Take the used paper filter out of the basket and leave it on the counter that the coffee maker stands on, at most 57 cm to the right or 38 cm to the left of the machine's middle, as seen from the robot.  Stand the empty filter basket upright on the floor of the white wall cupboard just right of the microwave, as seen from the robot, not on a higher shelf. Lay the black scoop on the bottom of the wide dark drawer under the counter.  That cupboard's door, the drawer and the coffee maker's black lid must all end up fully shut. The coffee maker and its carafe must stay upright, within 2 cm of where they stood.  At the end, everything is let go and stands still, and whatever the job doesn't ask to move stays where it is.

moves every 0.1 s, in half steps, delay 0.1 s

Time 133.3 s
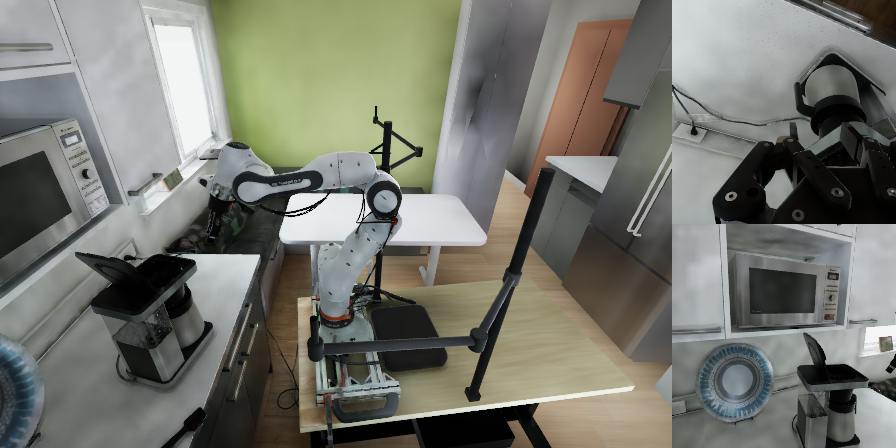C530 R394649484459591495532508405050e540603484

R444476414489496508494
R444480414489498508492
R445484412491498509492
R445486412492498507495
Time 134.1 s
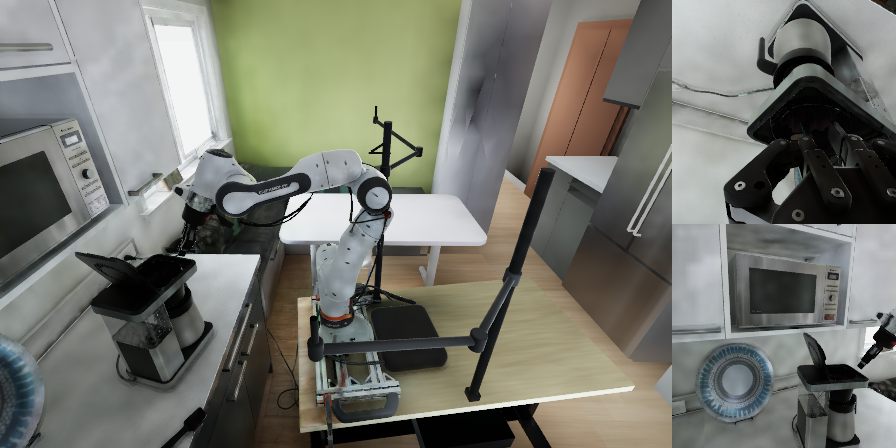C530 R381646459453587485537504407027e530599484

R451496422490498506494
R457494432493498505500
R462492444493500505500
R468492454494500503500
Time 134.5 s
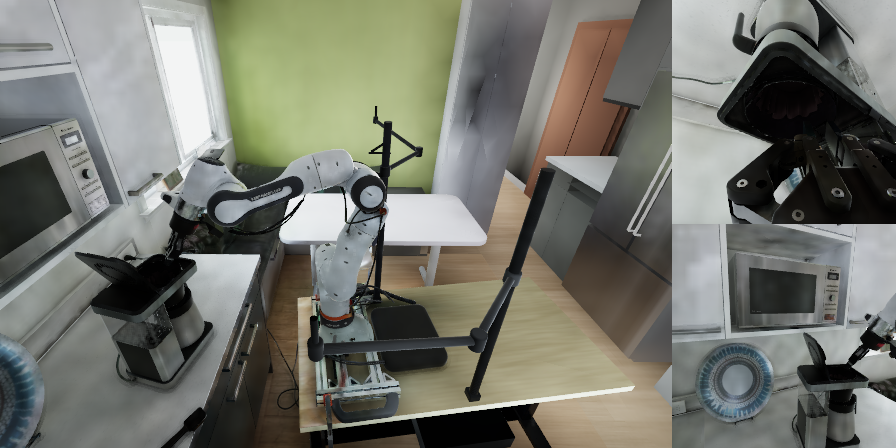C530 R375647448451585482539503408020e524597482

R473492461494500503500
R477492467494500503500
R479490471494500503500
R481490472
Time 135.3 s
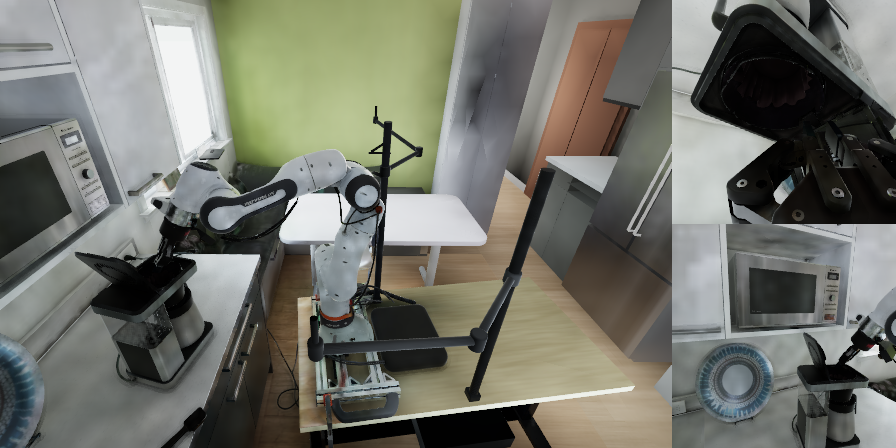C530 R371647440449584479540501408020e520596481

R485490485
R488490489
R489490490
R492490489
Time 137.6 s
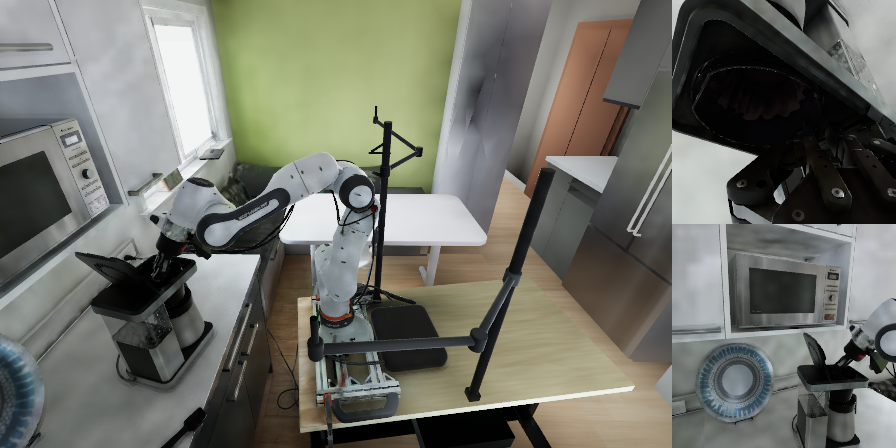C530 R368657436449583479539500408020e515595479

R509528500
R509522500
R509516500
R507510499
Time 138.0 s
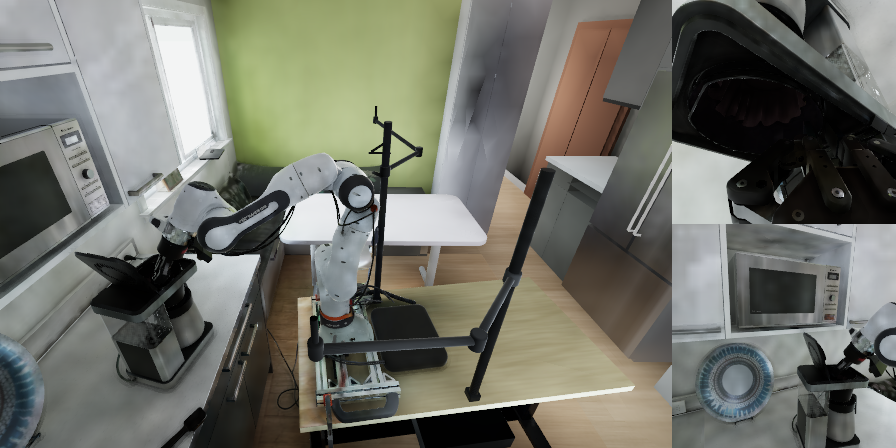C530 R368660436449583479538500408020e515595479

R507508499
R507506499
R506504501499500502480
R506500501499500502480
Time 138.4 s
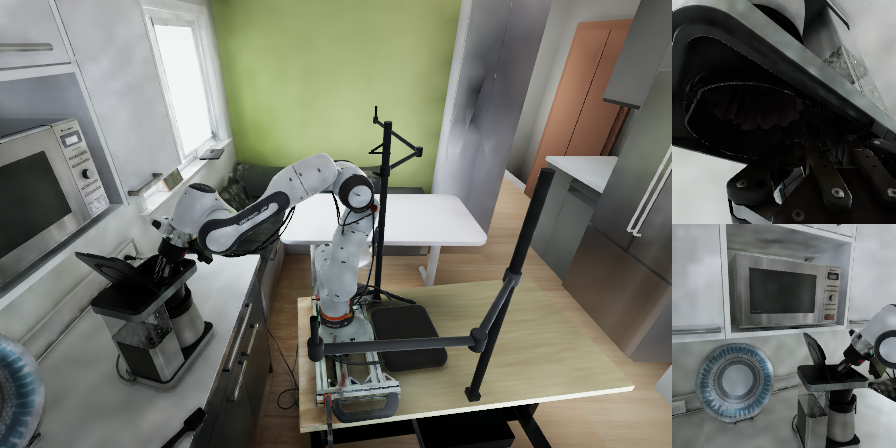C530 R368661436449583479539500408019e515595479

R505498503499500502483
R505496503500500500493
R506498501
R504498500
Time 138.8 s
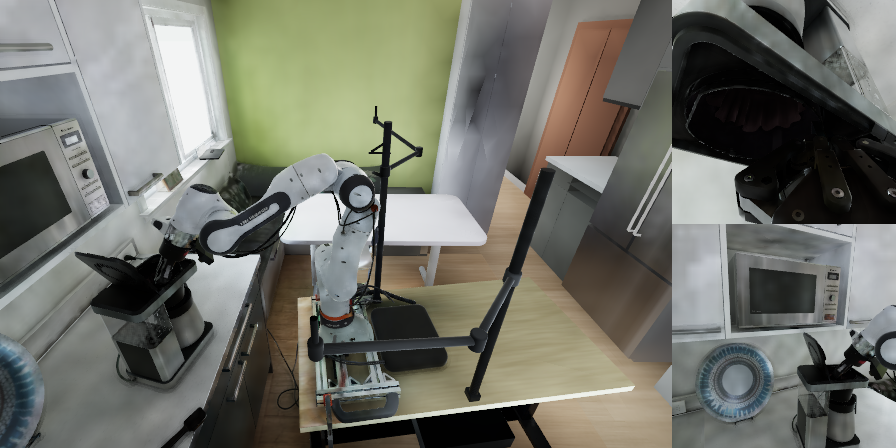C530 R369661436448583479538500408003e515595479

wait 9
R502478501
R502454501
R500410500
R500374500
R496346500
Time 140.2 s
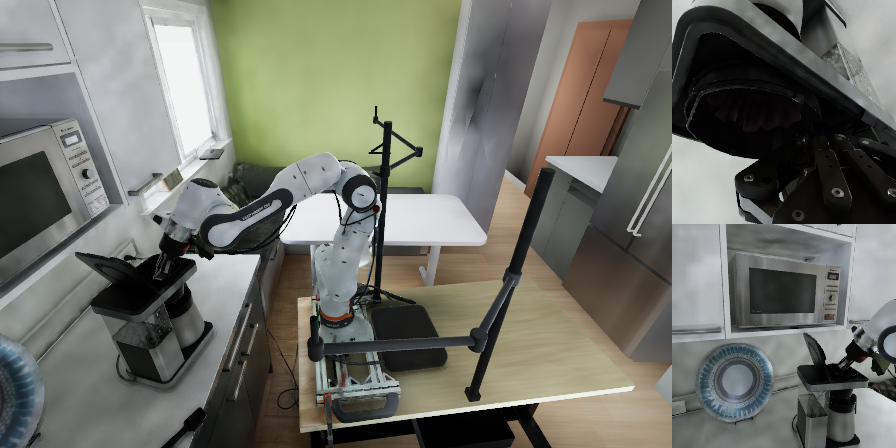C530 R370655436449583478539500408003e517595480

R492336503
R482348529500508496497
R476364555501512489497
R467412584501516485497
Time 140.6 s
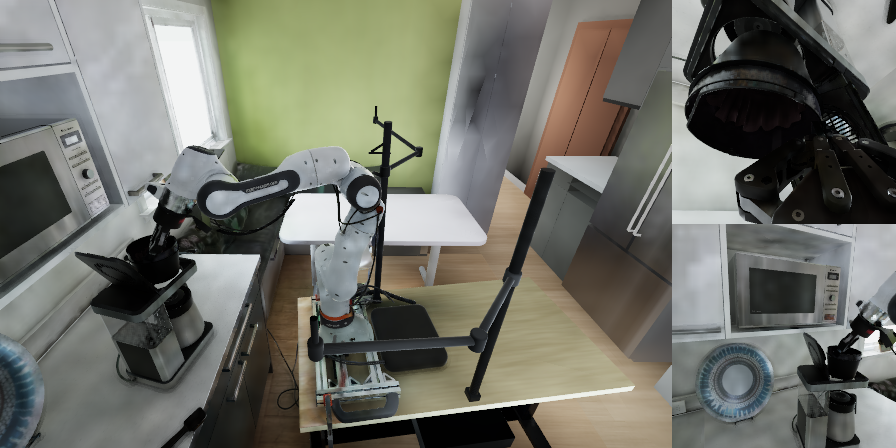C530 R372632436449583476540498408003e520596481

R460452601501520480497
R453484606500522478497
R454498580500518482497
R455500578500516482497
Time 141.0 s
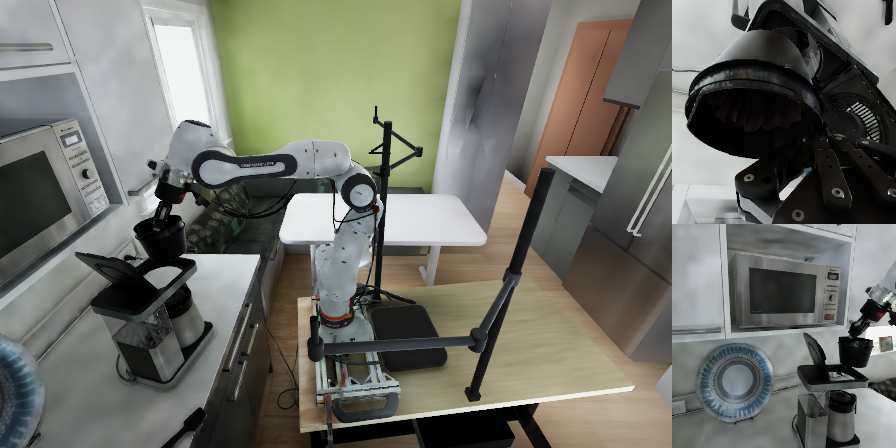C530 R372623450454586478532493406003e518595481

R458498580499516481497
R460494590500518479497
R461492574498516483497
R460492576498516483497
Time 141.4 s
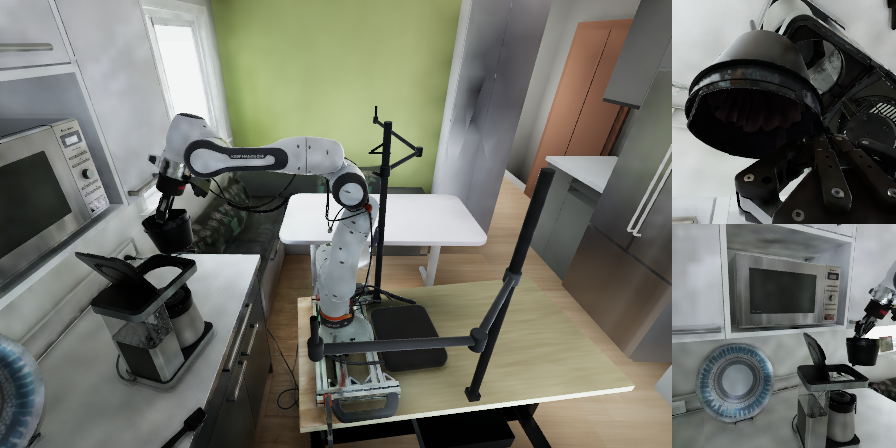C530 R370623462461590481525490404003e512594481

R461492579496516482497
R459494591497518480497
R460494576498514483497
R459498578495514484497
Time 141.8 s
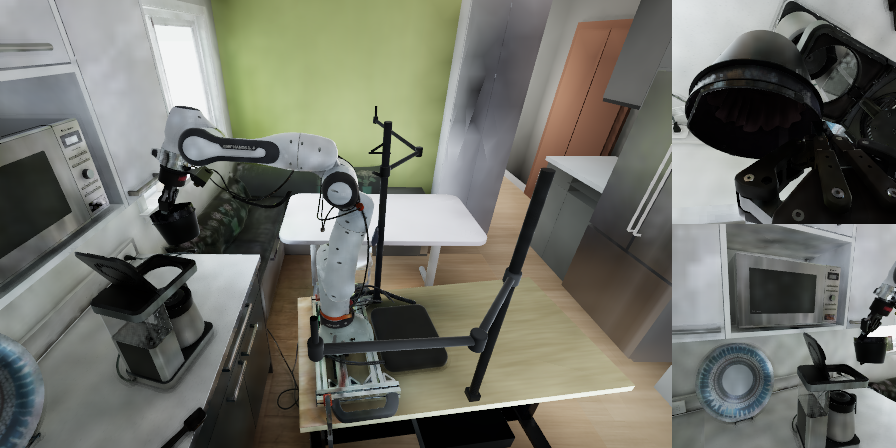C530 R369622473467592481517486402003e507594480

R457504581492516485497
R458508593491518484497
R461508579494514486497
R461516579486514488497
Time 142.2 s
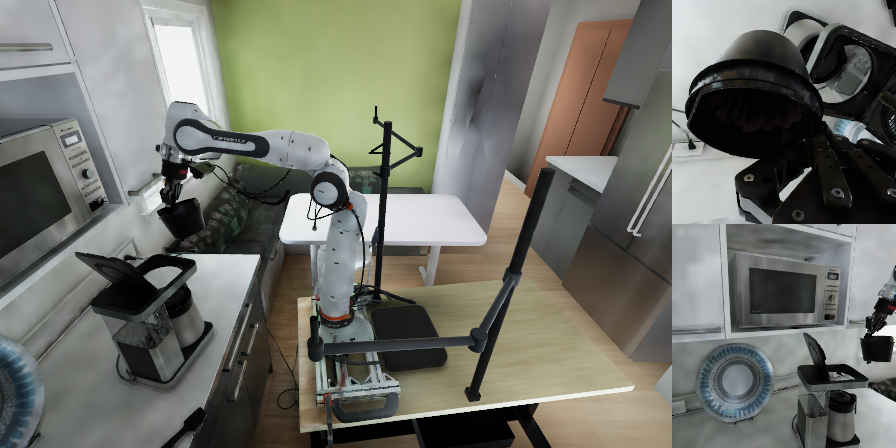C530 R367623485472594479507480402003e500594481

R459526578481516490497
R460530581478518491497
R460546581471520494497
R460558572466520500497
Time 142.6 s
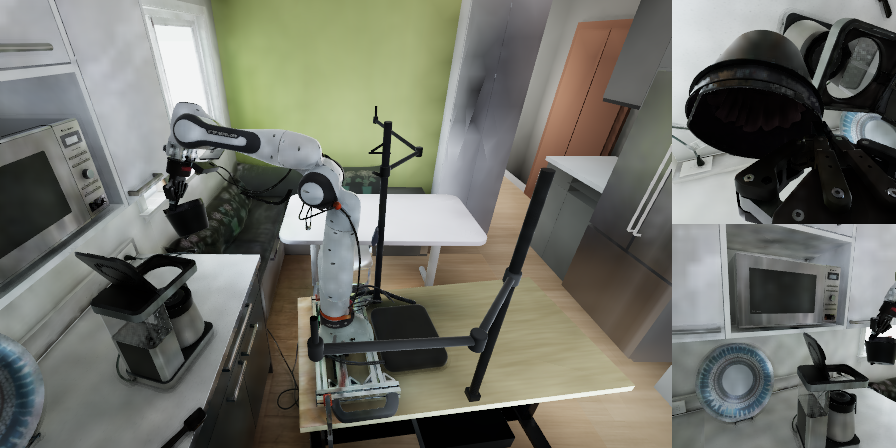C530 R365626495474592471498469405003e494595481

R464568560461522505497
R467578550458522507497
R467584546456524511497
R468586544457524513497
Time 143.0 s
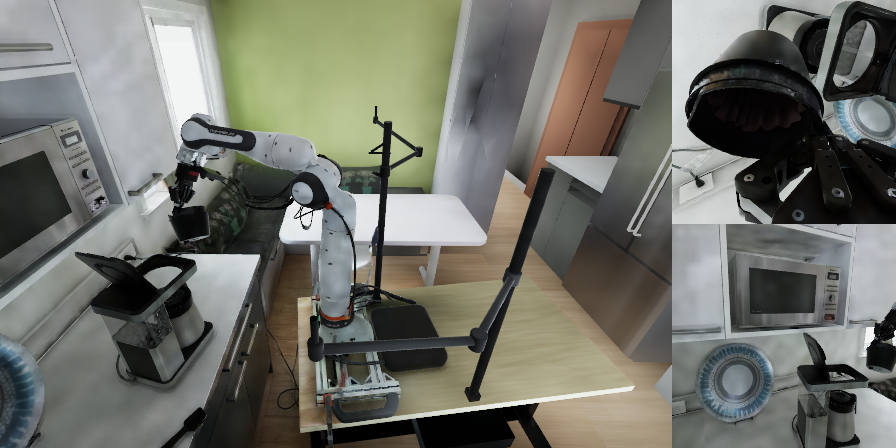C530 R363634502470584454489449415003e491595483

R470586545456526515497
R471586546456526515497
R471588546457528513497
R472588549457528513497
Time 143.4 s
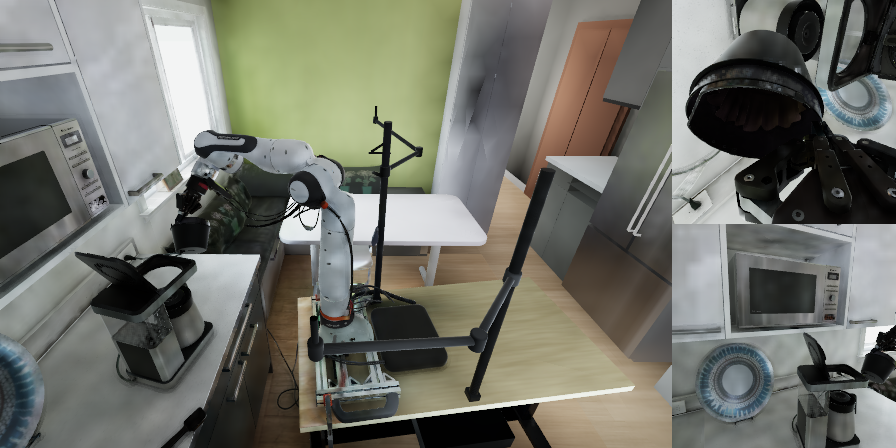C530 R361645506459567438485428432003e490595485

R471590550458528512497
R473590551458528512497
R474592554458528512497
R475592552458526512497
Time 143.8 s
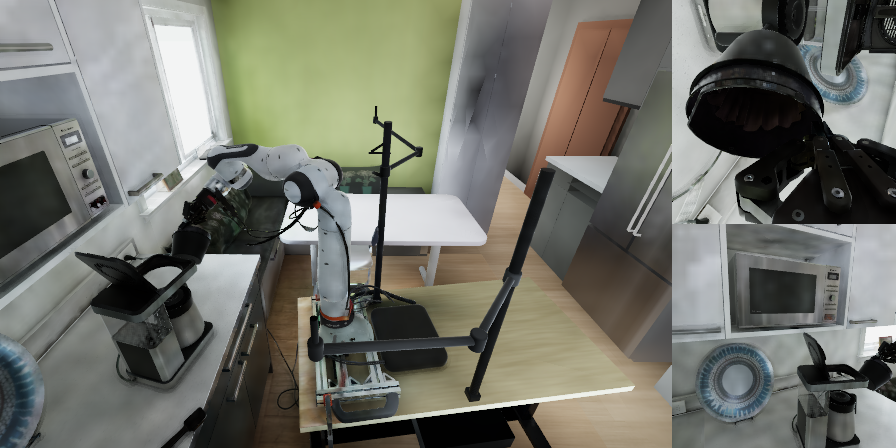C530 R358655510447547430483413454003e486596487

R480592551456524511497
R482590552456522511497
R482590552454522510497
R484592552454522510497
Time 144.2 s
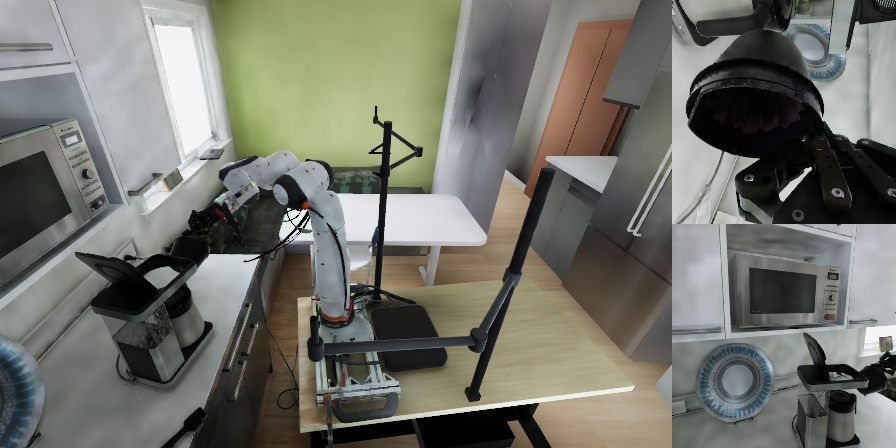C530 R356665515437529428484404475003e480598488

R484592552454522510497
R484594552454522510497
R485596551454522510497
R486592547457522509497
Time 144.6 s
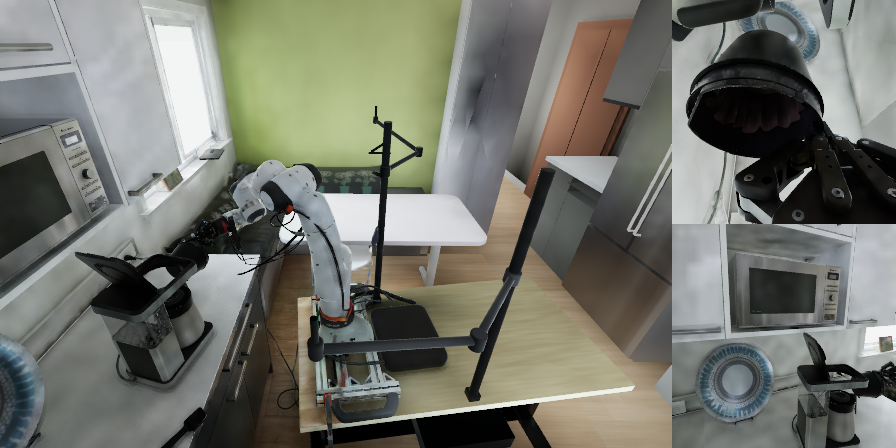C530 R354677521427505432490401504003e468604493

R488576539467516507497
R491566534472514506497
R492554532475512505497
R493548530477510506497
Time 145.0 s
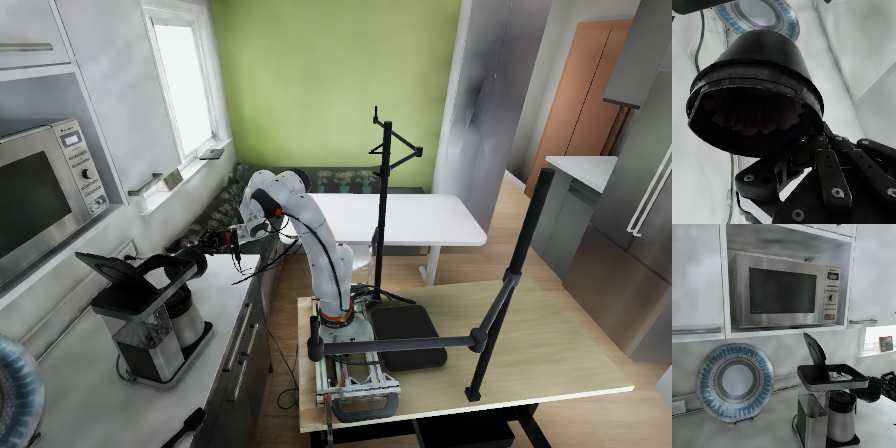C530 R352686525421490439495403522003e459611497

R497546528478510504497
R499544524480508503497
R500542522483506502497
R500538521484506501497
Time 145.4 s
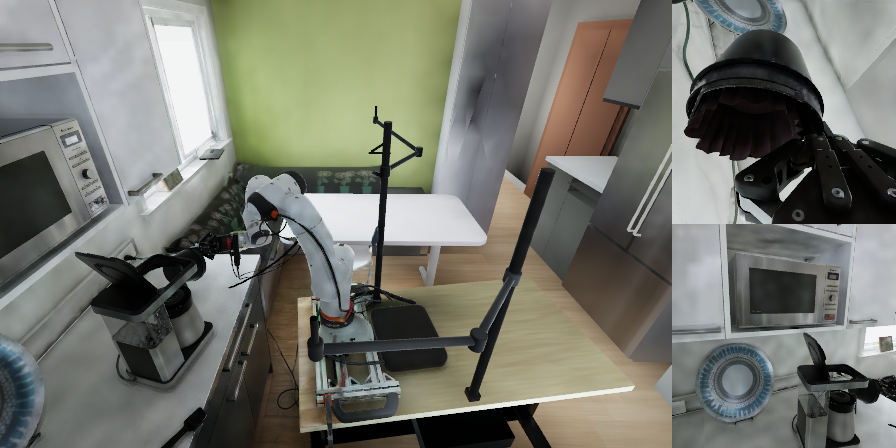C530 R351690527419483444499405530003e455614499

R500538522484506501497
R500538522484506501497
R502536522484506501497
R502532517487504500497
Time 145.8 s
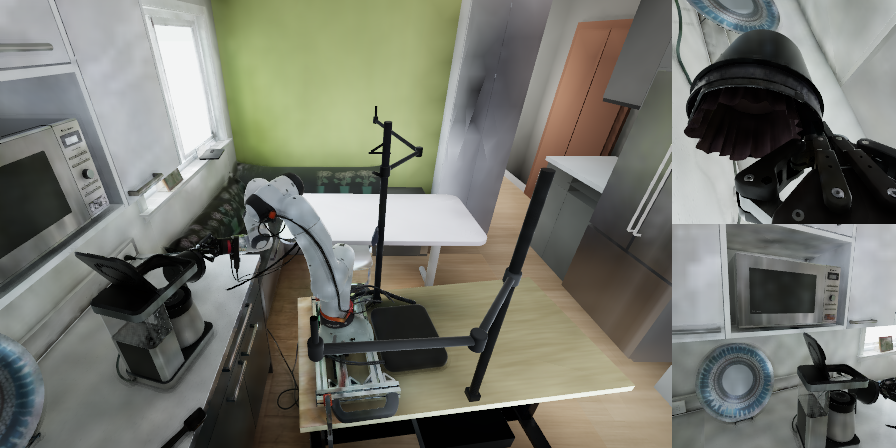C530 R351692528418479447502406535003e453617501

R503526515489502499497
R504522514492502498497
R504520514492502498497
R502518513494502499497
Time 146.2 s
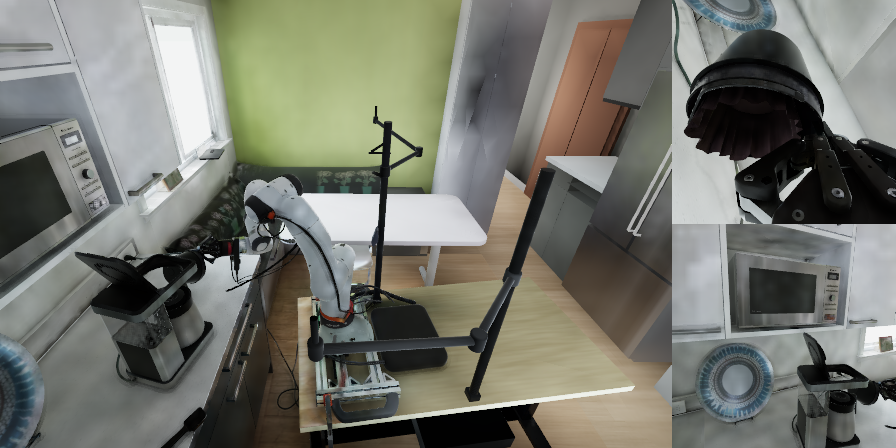C530 R351693529418477448502407537003e452618502

R502518513495500497497
R503514508
R500508504
R496502503
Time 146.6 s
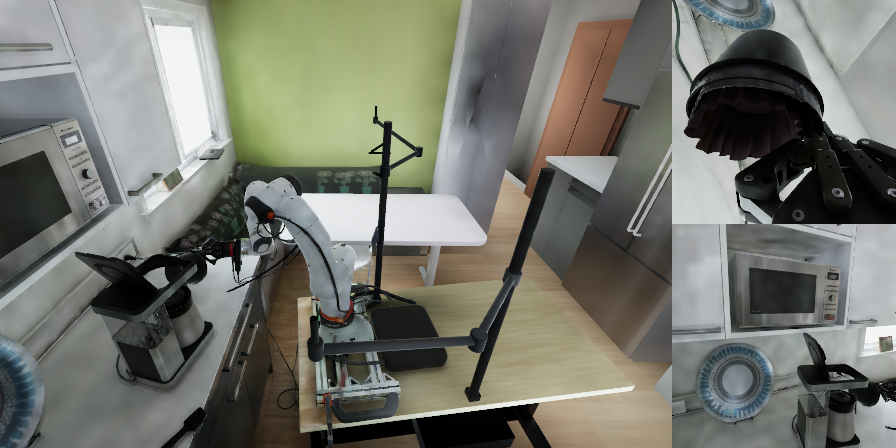C530 R352696530417476449502408539003e451619503

R494498499
R494496499
hold
hold
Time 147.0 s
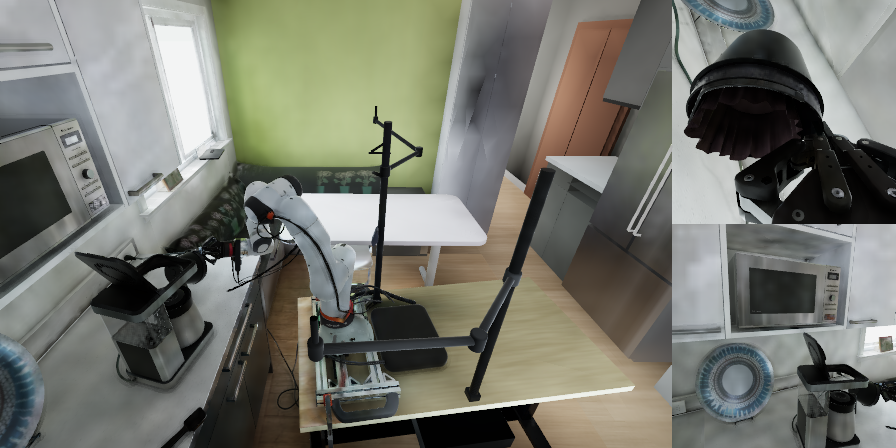C530 R351695530418476449502408540003e451619503

hold
R501504498
R501504498
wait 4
R504492502495502504497
R509484505492504511497
R514470507483508523497
R520458513477512531497
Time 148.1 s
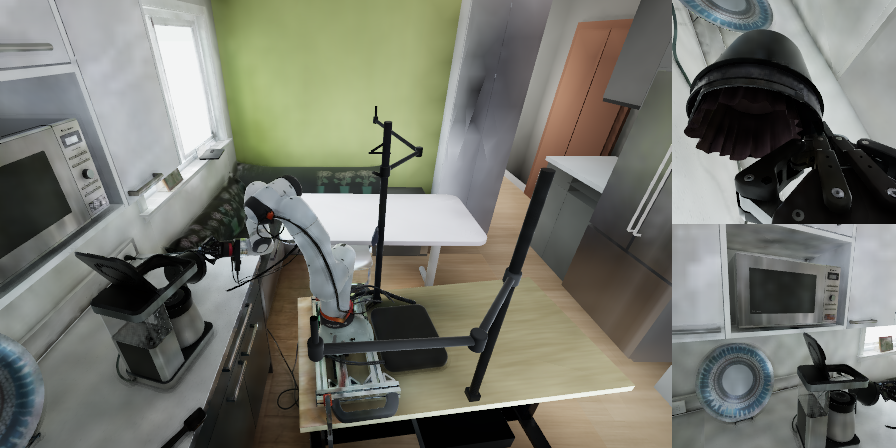C530 R351694530418474449504409541003e451620504

R524462515477512531497
R525466513481512528497
R519476510487510520497
R515484506494508515497
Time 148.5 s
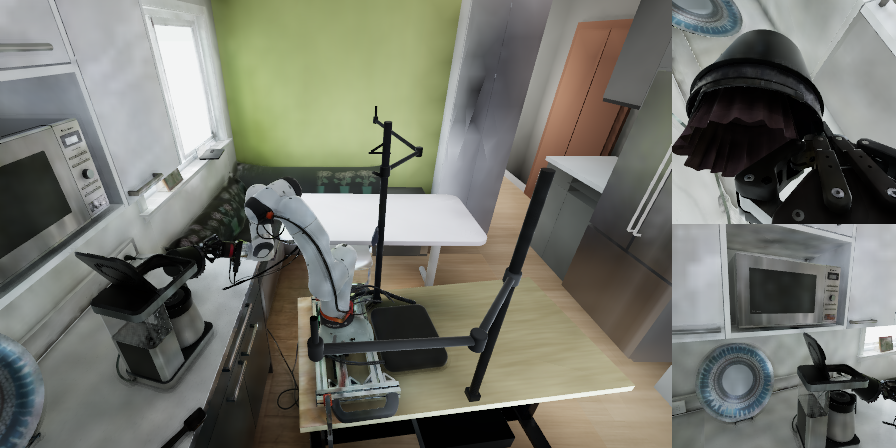C530 R353689532420459456516415550003e450622506

R511488501497506510497
R509490500500506509497
R509492500501506507497
R508492502499506506497
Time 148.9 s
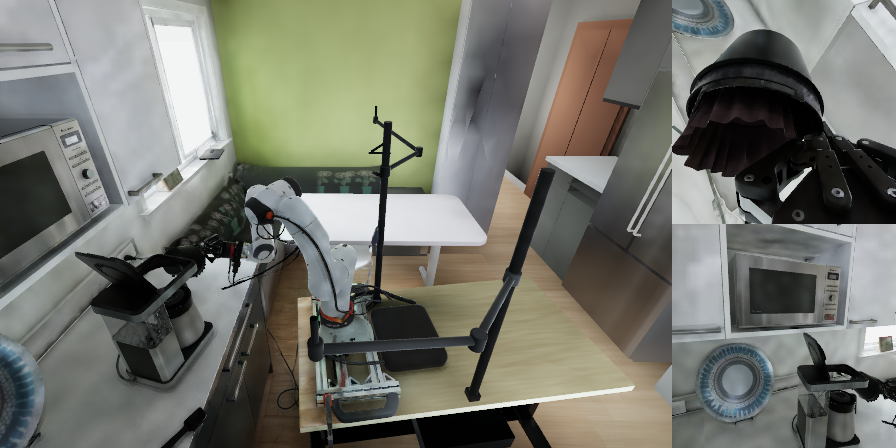C530 R354688532421456457519417552003e450623507

R508494502500506504497
R506496501
R504496500
R501496498
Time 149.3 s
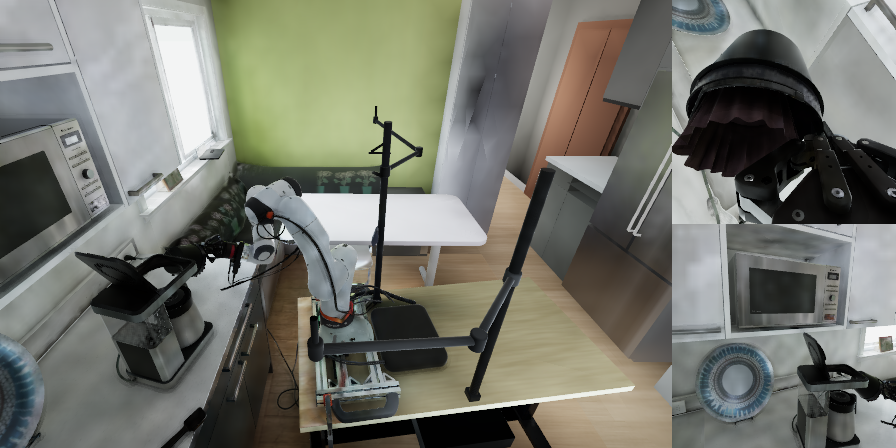C530 R355688533421454459522417551003e450623507

R499496497
R499496497
R501496498
R500496500
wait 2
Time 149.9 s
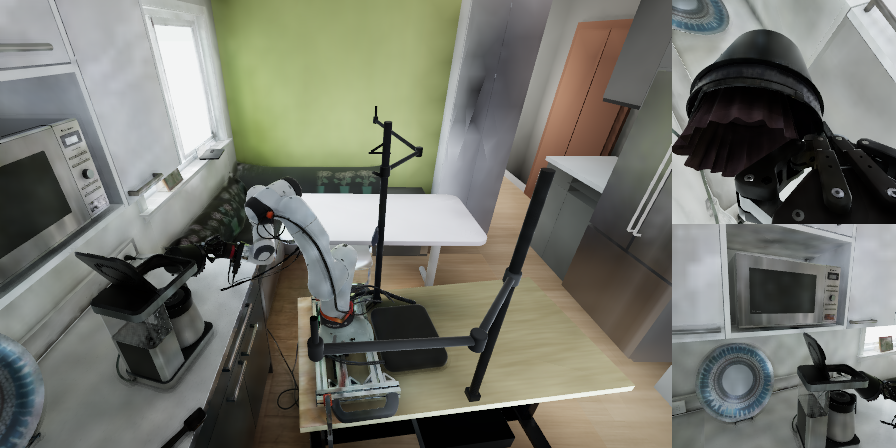C530 R355688532421454459522417551003e450622507

hold
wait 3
R495510497505498491497
R489516494508496484497
R483530489517494473497
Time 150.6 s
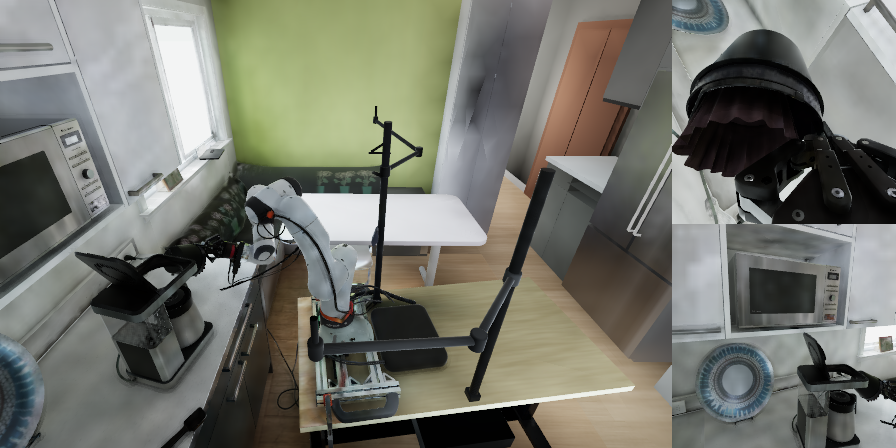C530 R355688533421454460522417551003e450622506

R480538483524490463497
R475542478528488456497
R474542477530488452497
R471542478530488452497
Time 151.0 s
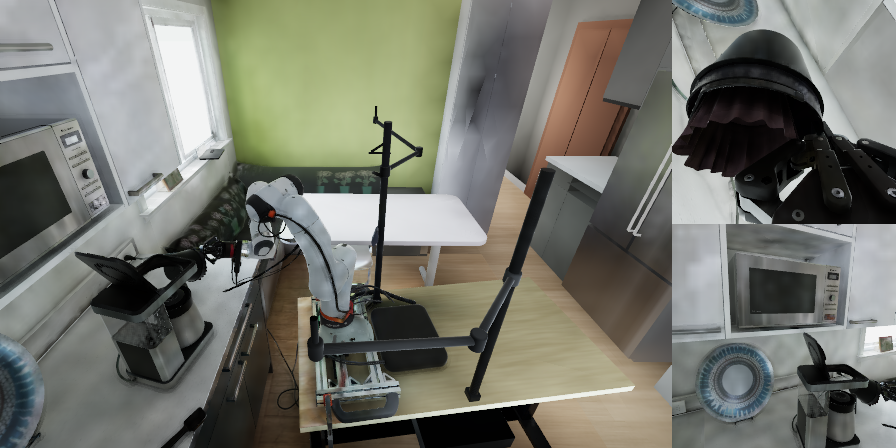C530 R352694531416472454507410542003e452618504

R471544478528486451497
R472546481528486451497
R471548482529486450497
R471548487528488451497
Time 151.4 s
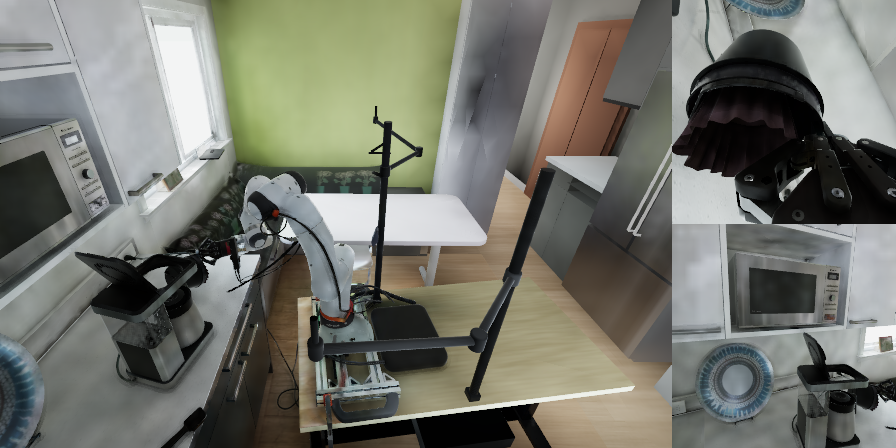C530 R349700528415498448484406529003e456613498

R473544490528490456497
R478534495521492464497
R481530497519494469497
R486526501517496473497
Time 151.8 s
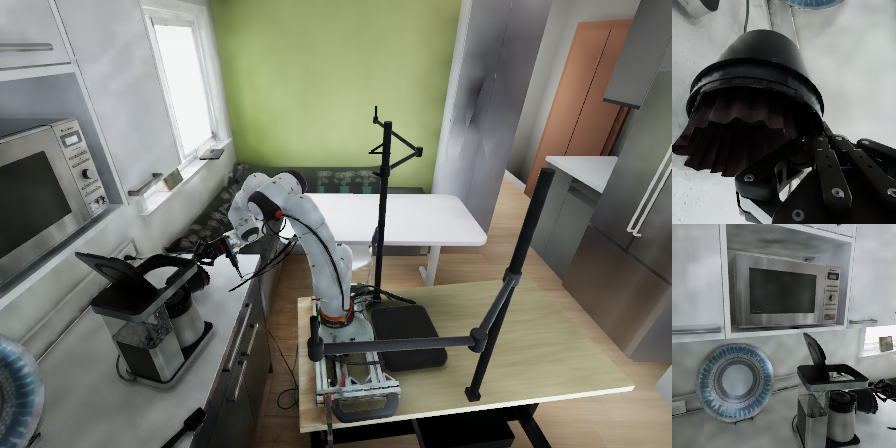C530 R345706525418521446466408517003e457611493

R487526502516498474497
R487520502512498477497
R487518502511498479497
R487518502511498479497
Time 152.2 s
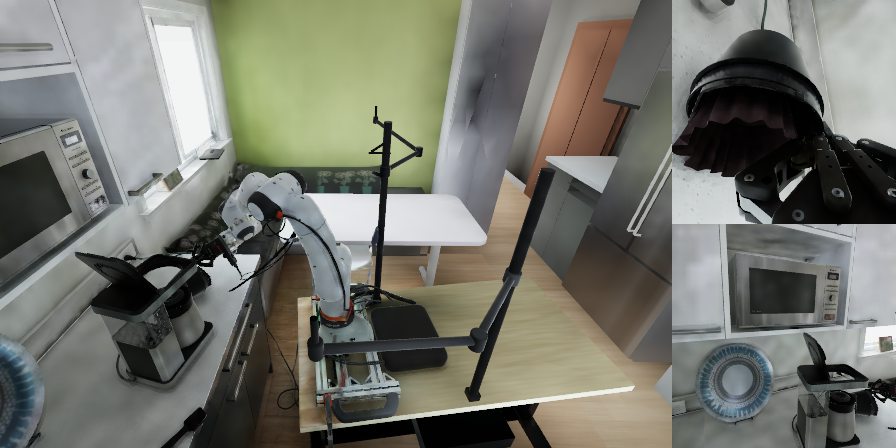C530 R344709524421532448456411511003e457610491

R486516504513498480497
R489512503510498485497
R491506504508498489497
R492502507505498491497
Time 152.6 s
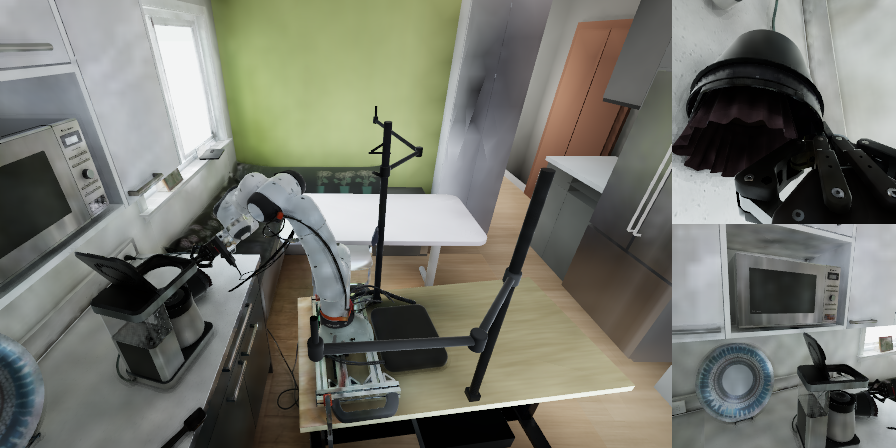C530 R343712524423539449451413508003e457610490

R495502509504498493497
R495502509504498493497
R494502508504498493497
R493502505503498495497
